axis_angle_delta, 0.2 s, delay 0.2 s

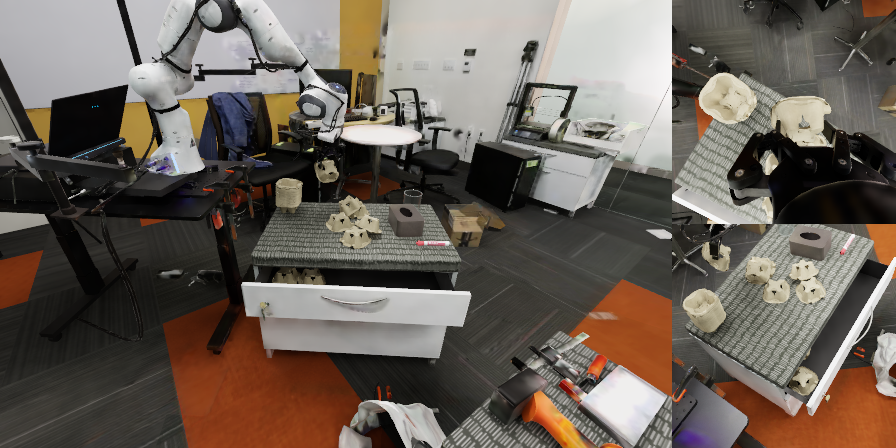R 561 186 211, -19 32 -93, 80 60 5, 73. Camera 817 -1062 598, -15 87 -47, 99 17 0

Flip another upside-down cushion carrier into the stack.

position: 0.0 -0.2 0.2; rotation: 0.50 -0.81 -0.32 0.5; gripper: 7.2
